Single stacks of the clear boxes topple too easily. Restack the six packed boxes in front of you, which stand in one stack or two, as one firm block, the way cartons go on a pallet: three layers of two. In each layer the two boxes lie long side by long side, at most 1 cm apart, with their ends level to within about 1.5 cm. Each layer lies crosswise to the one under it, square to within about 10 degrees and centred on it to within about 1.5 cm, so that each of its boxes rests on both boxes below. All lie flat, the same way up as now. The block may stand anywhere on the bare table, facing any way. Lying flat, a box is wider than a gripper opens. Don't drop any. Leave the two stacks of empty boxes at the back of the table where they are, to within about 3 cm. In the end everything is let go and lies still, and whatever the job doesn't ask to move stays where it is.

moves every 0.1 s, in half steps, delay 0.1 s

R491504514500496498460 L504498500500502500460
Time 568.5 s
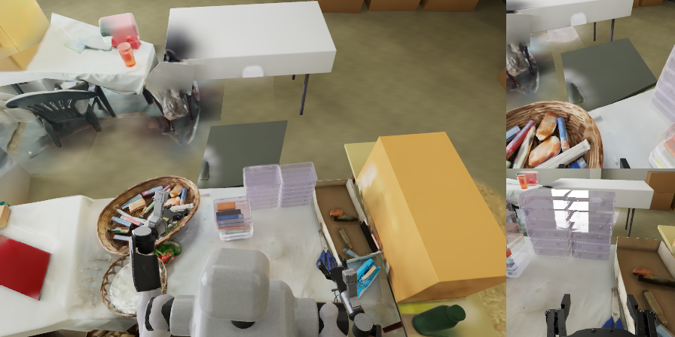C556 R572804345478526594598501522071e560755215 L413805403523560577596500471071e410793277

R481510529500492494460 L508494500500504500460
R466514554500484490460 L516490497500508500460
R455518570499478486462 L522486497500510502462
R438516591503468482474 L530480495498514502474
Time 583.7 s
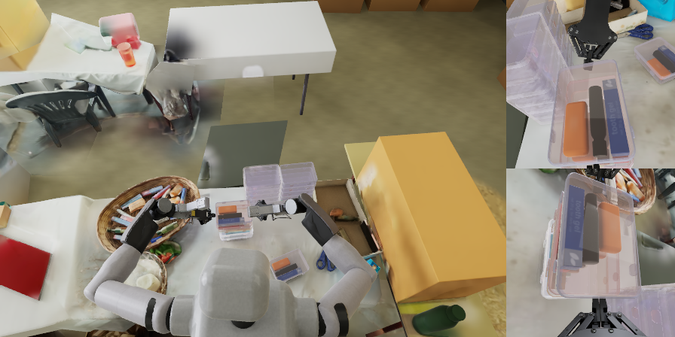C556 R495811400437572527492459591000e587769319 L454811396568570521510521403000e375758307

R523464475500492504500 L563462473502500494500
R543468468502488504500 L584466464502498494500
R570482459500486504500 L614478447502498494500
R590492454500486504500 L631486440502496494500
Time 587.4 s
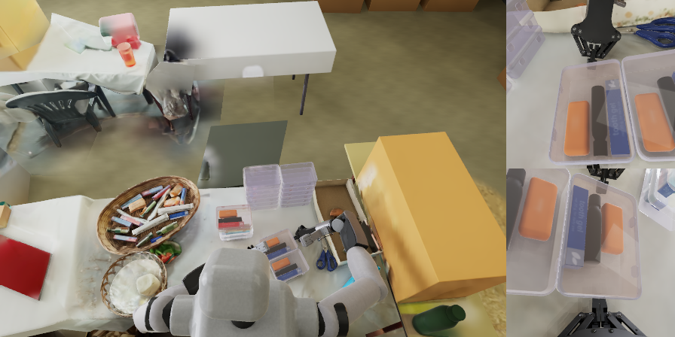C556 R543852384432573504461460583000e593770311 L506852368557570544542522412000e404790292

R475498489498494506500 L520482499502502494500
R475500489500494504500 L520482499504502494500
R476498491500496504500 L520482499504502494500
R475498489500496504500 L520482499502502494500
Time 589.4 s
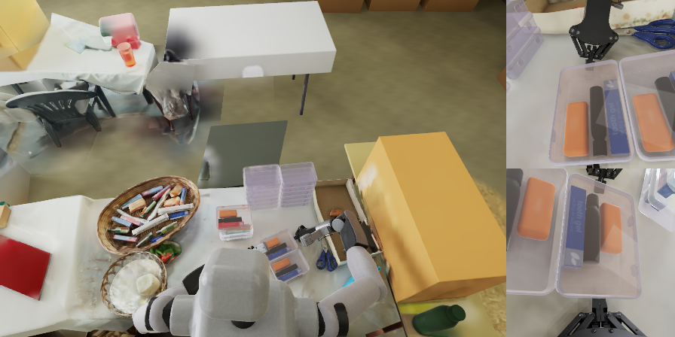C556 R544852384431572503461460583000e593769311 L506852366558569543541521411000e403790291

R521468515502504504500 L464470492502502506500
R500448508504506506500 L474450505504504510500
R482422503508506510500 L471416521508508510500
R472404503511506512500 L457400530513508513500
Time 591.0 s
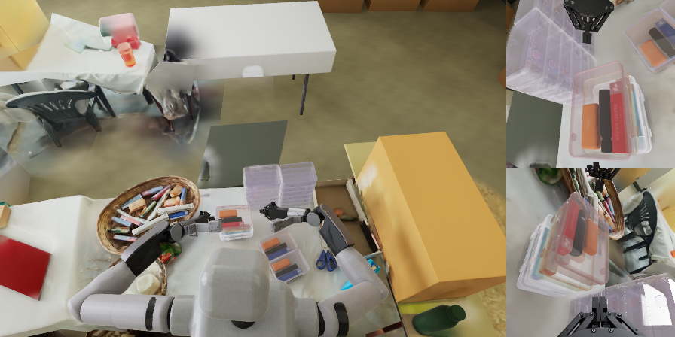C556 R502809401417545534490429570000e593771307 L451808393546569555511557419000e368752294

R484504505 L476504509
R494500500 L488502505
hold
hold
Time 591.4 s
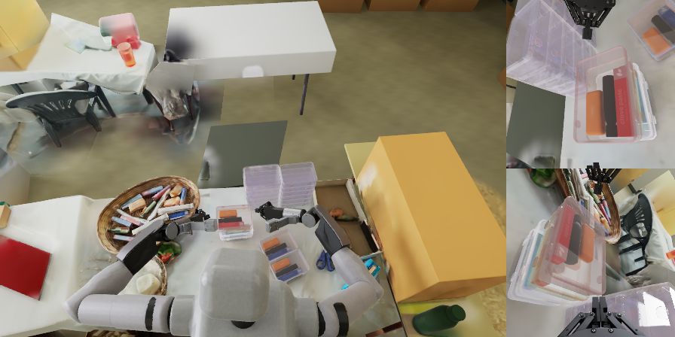C556 R498809401417543535492428569000e591774308 L447809394545570556509558419000e368750294

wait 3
R502512494500506500500 L504512504500504500500
R505524488500510500500 L510526506500510500500
R497546484 L518544503500508498500
R488556491 L518554503
R474542491 L530540501
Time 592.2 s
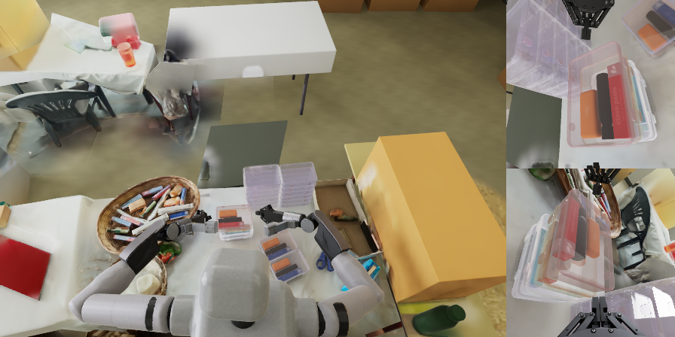C556 R498815400418543539495427569000e591775305 L448815396548569555506560420000e369754295

R464522492 L538522498
R463504490500498502500 L540502496500502498500
R469498485500496504500 L538494492500506496500
R479496487 L530492493500506496500
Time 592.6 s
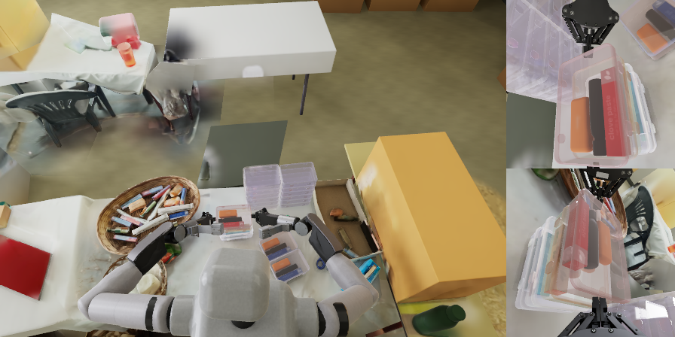C556 R493820400419543539495428569000e588778306 L453820396547570554506559420000e372759296

R481496487 L528492491500506494500
R481496487 L528492491500504494500
R481496487 L528492491500504494500
R481496487 L528492491500506494500
R481496487 L528492491500506494500
R481496487 L528492491500506494500
R481496487 L528492491500506494500
R487482483498498502500 L534478490500508494500
R493470478498502502500 L539466488500510496500
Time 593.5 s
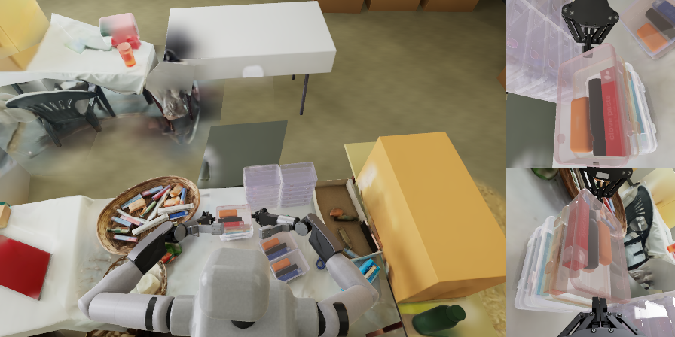C556 R494820399419543539495428569000e588778305 L453820396547570554505559419000e373759297

R516464465502512504500 L561462487502520496500
R534466450502522504500 L579466486502530496500
R557482429498532502500 L603478483500538496500
R566488419498538502500 L617486481500542498500
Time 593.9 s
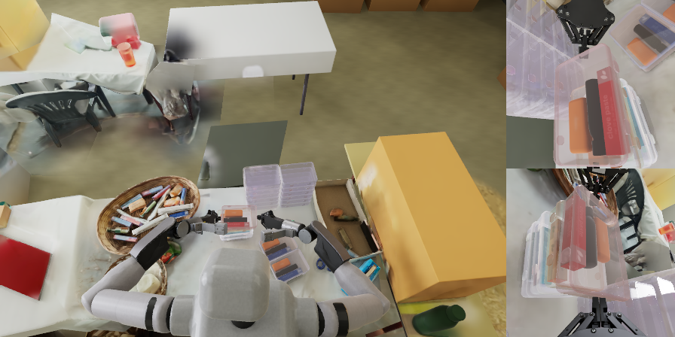C556 R502815395427544552506427569000e596774295 L461815395553571547494559419000e375761301

R572494411498540500500 L629490478500546498500
R572494409498540500500 L633490476502548498500
R568494411498540502500e534436412 L637490476502550498500
R564496415496542502500e522442423 L639492472500550498500
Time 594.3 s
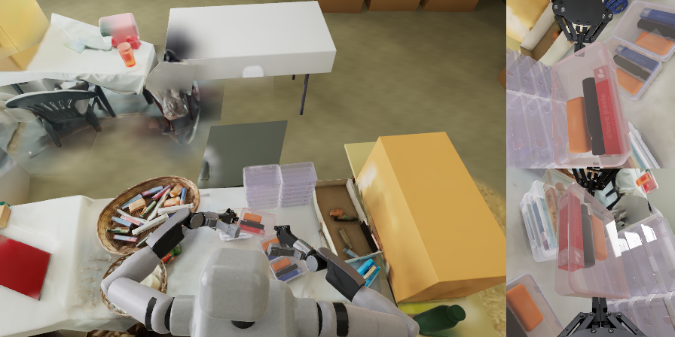C556 R521814381450544574527427562000e607762276 L482815393562572530469558425000e385767313

R560506417496544502500 L639500472500548498500e591532570
R556514421496542502500 L639510468502548498500e599526565
R549534430496544502500 L637530466500550496500
R545546438498546502500 L631546466500550498500
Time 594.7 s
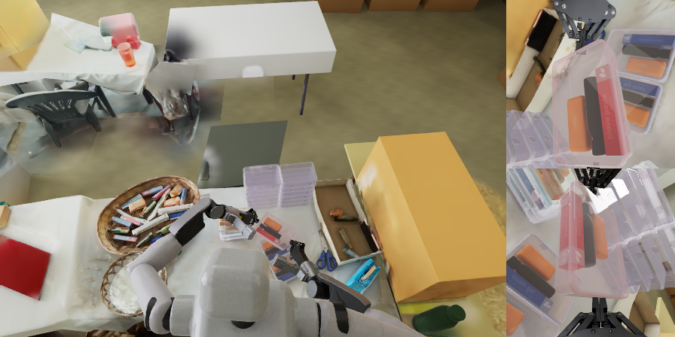C556 R538817367479546586546427550000e608755262 L505818391568573511446559439000e402772327

R536552446498544506500 L622554464500548500500
R534554454498542504500 L618554464500546498500
R527544469500536502500 L603546467500538498500
R519534479502530504500e434546451 L589538468500532498500
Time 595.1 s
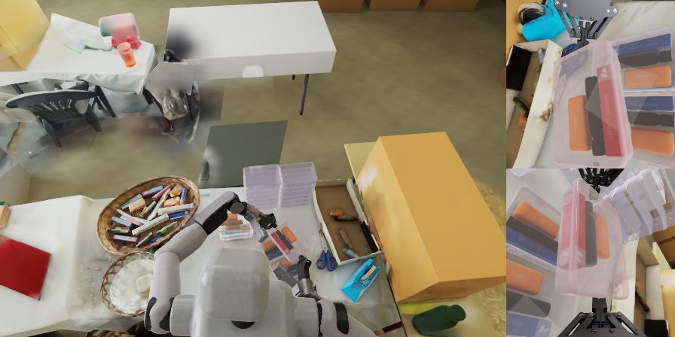C556 R548830355508549587559427535000e598764249 L524830389567574492430558459000e423772338

R512518491504522504500e450532466 L569524471500526498500
R508508498504516502500 L553514470498518498500
R500496506504506502500 L537500474498512496500
R497488512 L527494477500508496500
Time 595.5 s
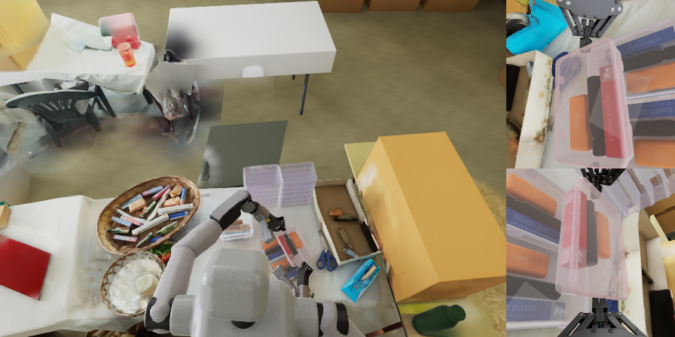C556 R551836350520549585564428527000e590769243 L533837387565575484425558467000e437769341

R495484514506500502500 L523490477500508496500
R495484514506500502500 L523490477498506496500
R495484514506500502500 L523492477498506496500
R497484514506498502500 L523492477498506496500
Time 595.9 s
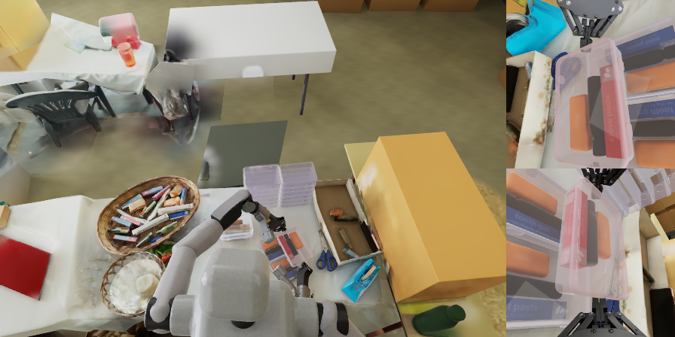C556 R551836350521550584564428527000e589770243 L533837387564575484425558468000e437769342

R497484514506498502500 L523490477498506496500
R495484514506500502500 L523490477500506496500
R495484514 L523490477500506494500
R495484514 L521492475498508494500
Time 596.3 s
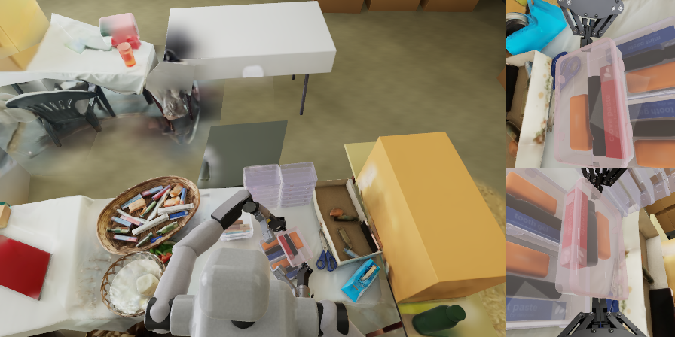C556 R551836350521549585564428527000e589770243 L533837387564575484425558468000e438769342

R495484514 L521494475498508496500
R495484514 L521492477498506496500
R497484514504498502500 L523490477498506496500
R497484514504498502500 L523492477498506496500
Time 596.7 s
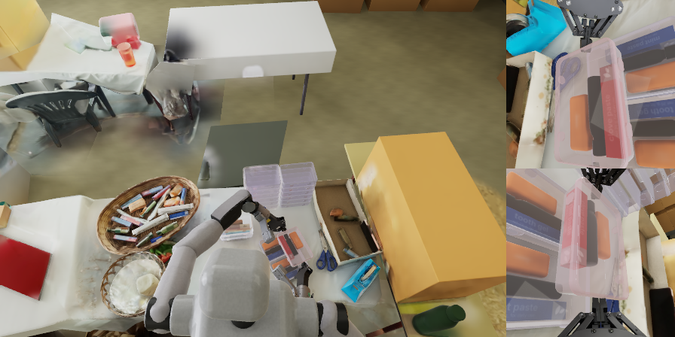C556 R551836350521549584564428527000e589770243 L533837387565575484425558468000e438769342

R497484514506500502500 L523490477498506496500
R495484514506500504500 L523490477500506496500
R495484514506500504500 L523490477500506496500
R495484514506498502500 L523490477498506496500
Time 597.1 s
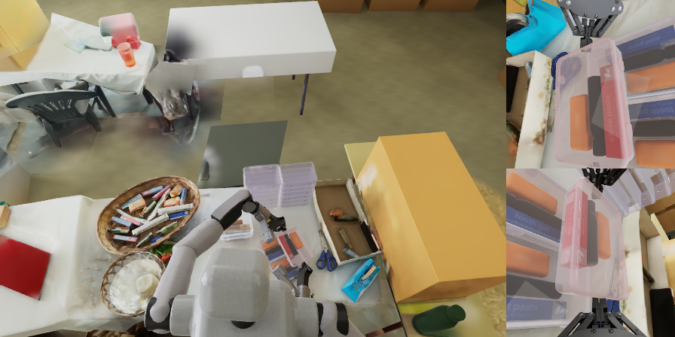C556 R551836350520550584564428527000e589770243 L533837387564575484425558468000e438769342

R497484514506498502500 L521492475498506494500
R497484514506500502500 L521492475498506494500
R495484514 L521492475498506496500
R495484512 L521492475498508496500
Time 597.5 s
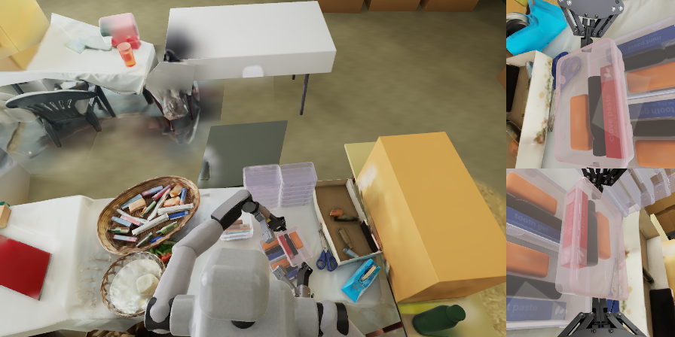C556 R551836350520549585564428527000e589770243 L533837387565575484425558468000e437769342

R495484514 L521492475498508496500
R497484514 L523492477498506496500
R497484514506498502500 L523490477498506496500
R497484514506498502500 L523490477498506496500
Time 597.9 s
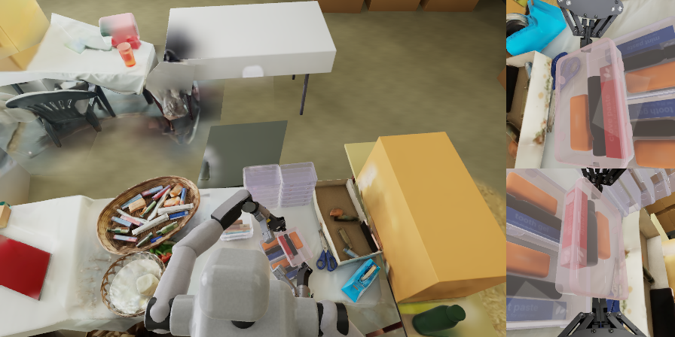C556 R551836350520549584564428527000e589770243 L533837387564575484425558468000e438769342

R497484514 L523490477500506496500
R497484514 L523490477500506496500
R495484514 L523492475498506494500
R495484514 L521492475498506494500
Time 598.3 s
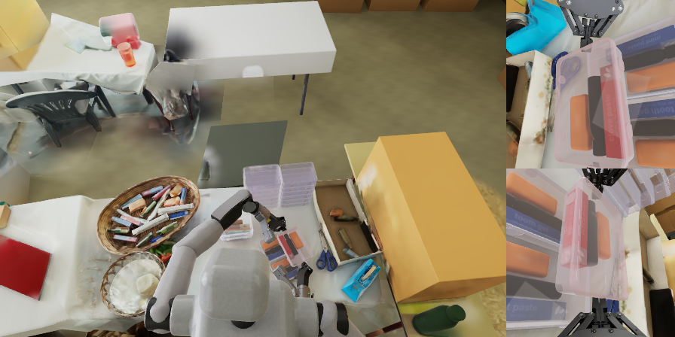C556 R551836350520549585564428527000e589770243 L533837387564575484425558468000e437769342

R495484512 L521492475498508496500
R495484512 L521492475498508496500
R495484514 L521492475498506496500
R495484514 L523492475498506496500
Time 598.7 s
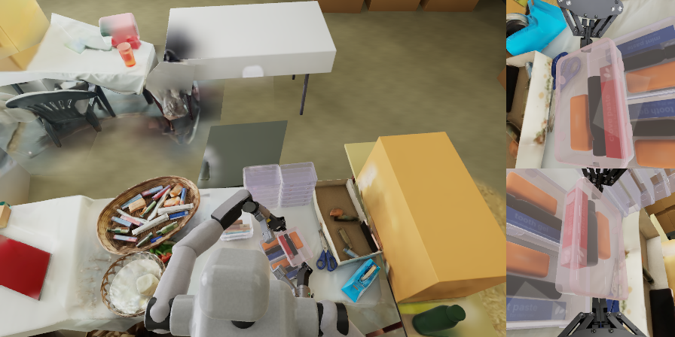C556 R551836350520549585564428527000e589770243 L533837387564575484425558468000e438769342

R495484514 L523492475498506496500
R495484514 L521492475498506494500
R495484514 L521492475498506494500
R497494514504500502500 L523502477498508496500
R497502514504502502500 L527510479498510496500
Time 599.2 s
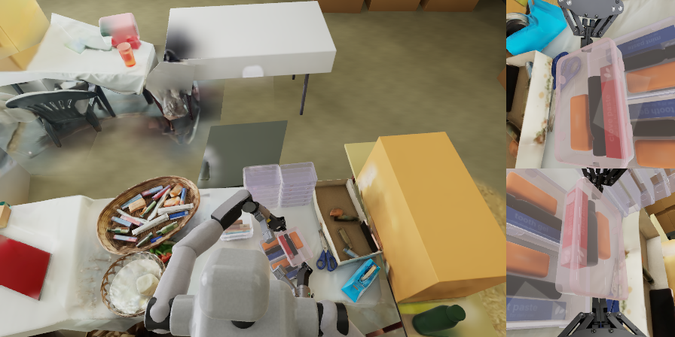C556 R551837350520549585564428527000e589770243 L533837387565575484425558468000e438769342

R497504514506502502500 L527512479498510496500
R495500514506502504500 L527508479500508496500
R495492514506502504500 L525500479500508496500
R495490514506500502500 L523494477498508496500
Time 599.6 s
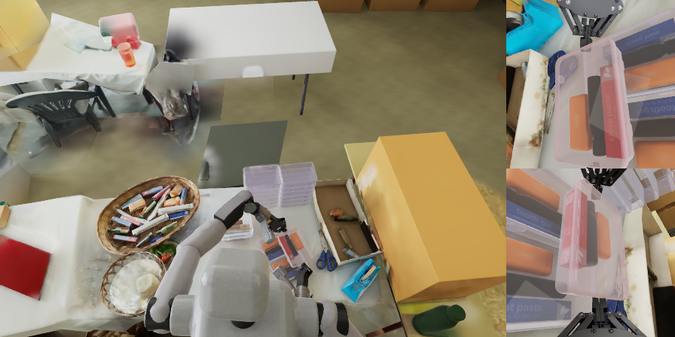C556 R552840350522549584564428526000e588771243 L534840388565574483425558469000e442768342

R495488514 L521494477498508496500
R495488514 L521494477498506496500
R495488514 L521492475498506496500
R495488514 L523492475498506496500
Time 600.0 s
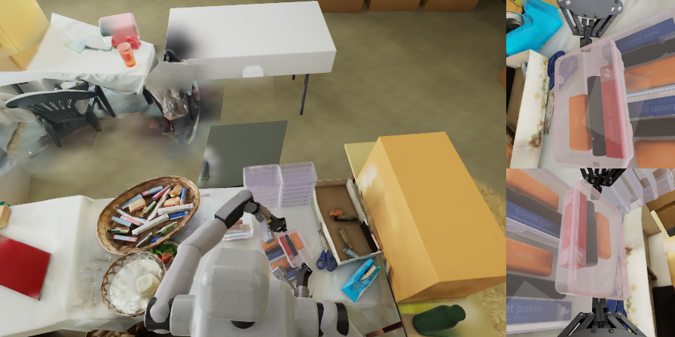C556 R552840351522549584564428525000e587772243 L534840388564574483425558469000e443768342

R495488512 L521492475498506496500
R495488512 L521492475498506496500
R495488512 L521492475498508496500
R495488512 L521494475498508496500
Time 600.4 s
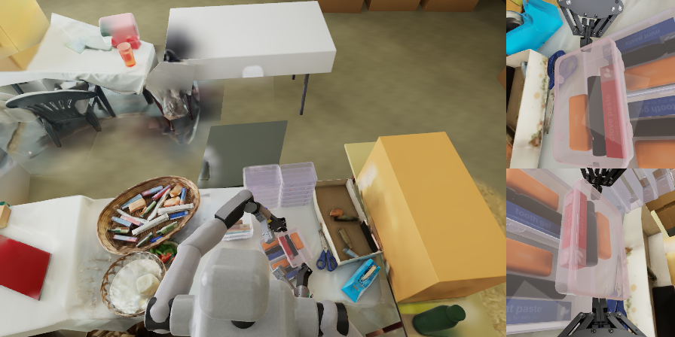C556 R552840351522549584564428525000e587772243 L534840388564575483424558469000e442768342

R495488512 L523494475500506496500
R495488512 L523492475500506496500
R495488512 L521492475498506496500
R495488512 L521494475498506496500
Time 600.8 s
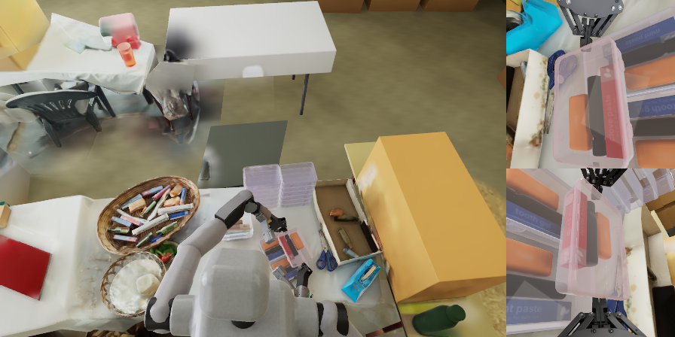C556 R552840351522549584564428525000e587772243 L535840388564575483424558470000e442768342

R495488512 L521494475498506496500
R498494502502500502500 L513494487498504496500
R500502490498500502500 L508494502500502498500
R507498474 L503490518
R514492461 L494486534
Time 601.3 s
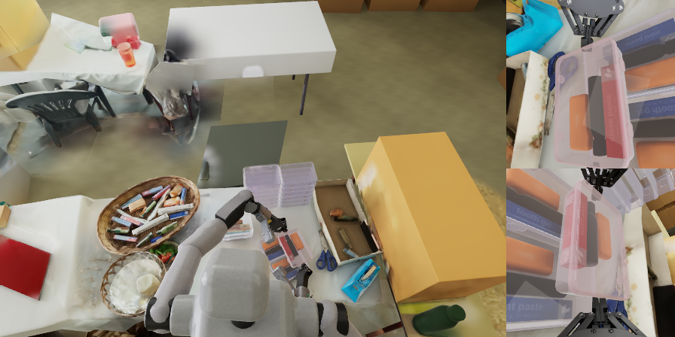C556 R552839349522549584565428525000e588770242 L535840388565574482425558470000e442767342

R513476475498492502500 L481470529500492502500
R506460498498484504500 L478452511500484502500
R497442522500472506500 L456440500498476502500
R487440529496464508500 L436438497498470502500
